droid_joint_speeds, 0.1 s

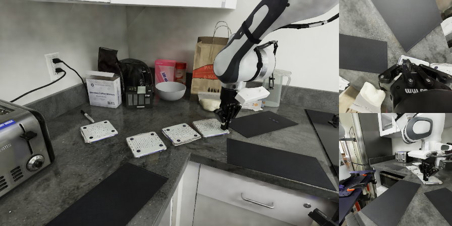R joints -17 36 9 -111 -10 147 -17, 613 -85 41, 0 0 -100, -25 97 0, 11. Camera 42 357 447, 84 -30 -46, -33 -95 3

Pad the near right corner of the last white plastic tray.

[0.01, 0.02, -0.01, 0.00, 0.00, 0.02, 0.01, 1.00]
